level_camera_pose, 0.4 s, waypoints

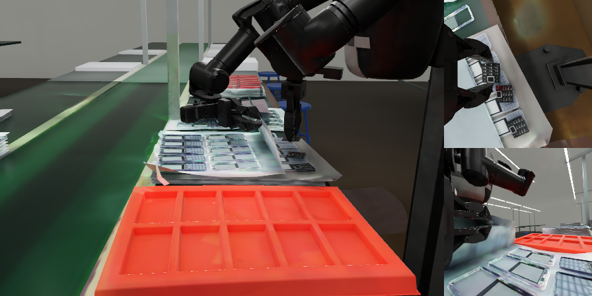R 100 270 1140, 54 -2 -84, 3 100 0, 11. L 206 336 1225, 2 100 2, -37 2 -93, 48. Camera 397, 0 29 96, 100 -1 0
R525567535554498416503600500011 L552584556502600502463502407048

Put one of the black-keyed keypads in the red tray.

R525567535554498416503600500000 L550585517508599510483511402036
